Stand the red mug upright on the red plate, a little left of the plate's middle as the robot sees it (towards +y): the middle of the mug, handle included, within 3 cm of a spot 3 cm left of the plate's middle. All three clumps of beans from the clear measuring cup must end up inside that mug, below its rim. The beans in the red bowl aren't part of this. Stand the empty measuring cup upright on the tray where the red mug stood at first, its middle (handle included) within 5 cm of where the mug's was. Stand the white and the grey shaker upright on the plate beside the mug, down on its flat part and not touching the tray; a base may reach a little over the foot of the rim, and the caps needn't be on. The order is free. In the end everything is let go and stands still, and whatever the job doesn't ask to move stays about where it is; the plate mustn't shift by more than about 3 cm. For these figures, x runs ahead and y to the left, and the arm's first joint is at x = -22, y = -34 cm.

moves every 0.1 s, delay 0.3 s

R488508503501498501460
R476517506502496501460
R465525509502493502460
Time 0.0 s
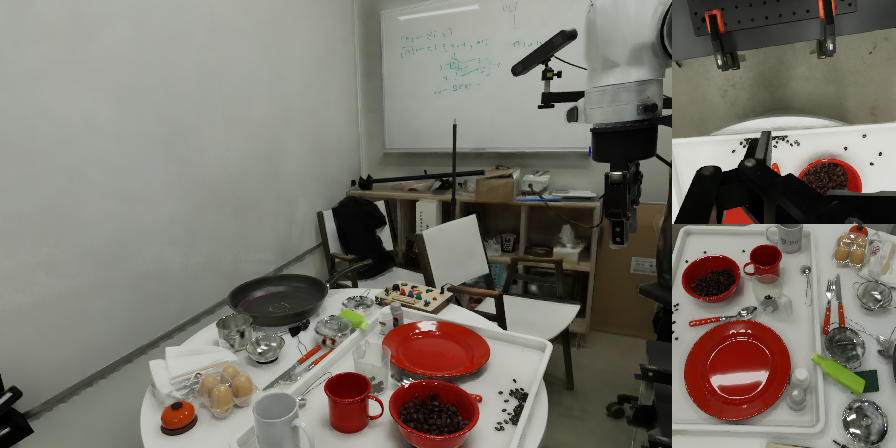C515 R601560403506599492437498422090e700469353

R459530509503492501471
R457532509502492501486
R456530509502492500500
R455527510503491501500
R453525512503491501500
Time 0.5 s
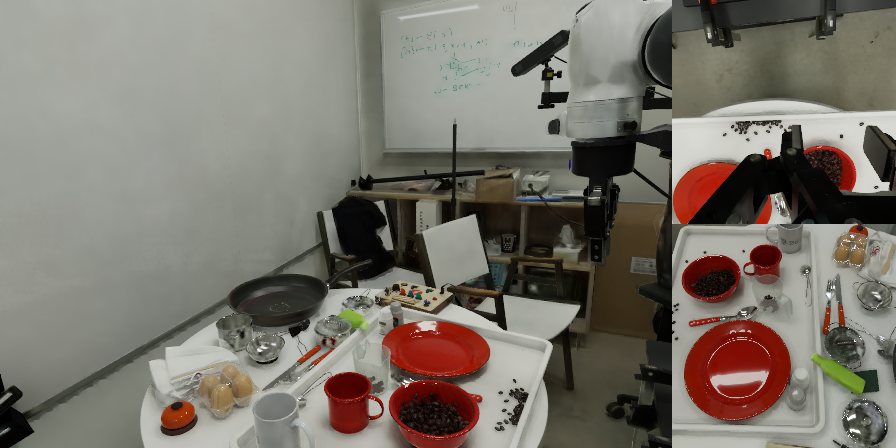C515 R593566405503600495441498419048e693465357

R453524512503491501500
R453525513504491501500
R453526513504491501500
R453526513504491501500
R452527512503491501500
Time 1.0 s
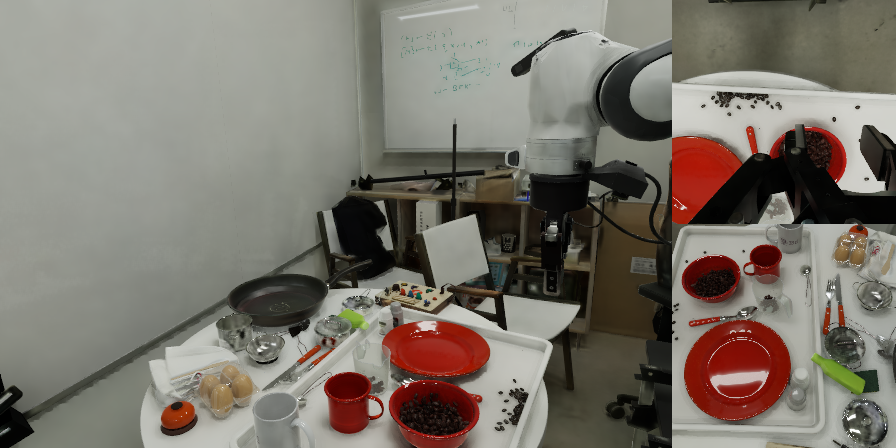C515 R579577408501600498449499414045e676458366

R452527512503491501500
R452527513504491501500
R451527513504491502500
R451527512504491502500
R451527512503492502500
